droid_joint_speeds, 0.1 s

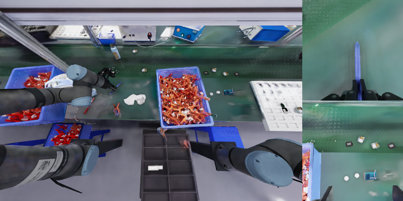R joints -72 -53 -112 -78 81 15, 371 -537 437, 49 -1 -87, 1 -100 2, 88. L joints -89 -100 -136 -16 81 34, 468 307 50, 30 -16 -94, -56 -83 -4, 8. Camera 117 2 648, 37 1 -93, 2 -100 -1

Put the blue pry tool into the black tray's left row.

[0.00, 0.00, 0.00, 0.00, 0.00, 0.00, 0.00, -0.14, 0.30, 0.19, -0.62, -0.10, 0.38, 1.00]
